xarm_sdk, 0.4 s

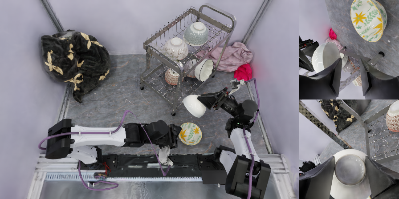R 259 -215 232, 66 75 7, 61 -47 -64, 55. L 112 -91 168, 14 -79 -60, 0 61 -79, 32. Camera -170 9 954, 50 3 -87, 1 -100 -3
right.set_servo_cartesian([258.6, -214.7, 231.8, -84.0, -50.0, -45.8])
right.set_gripper_position(532)
left.set_servo_cartesian([111.9, -91.3, 167.7, -127.2, 4.7, -173.5])
left.set_gripper_position(307)

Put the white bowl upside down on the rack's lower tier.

right.set_servo_cartesian([318.3, -219.7, 232.3, -66.0, -69.6, -65.7])
right.set_gripper_position(140)
left.set_servo_cartesian([112.0, -87.2, 125.1, -147.5, -4.8, -181.9])
left.set_gripper_position(309)
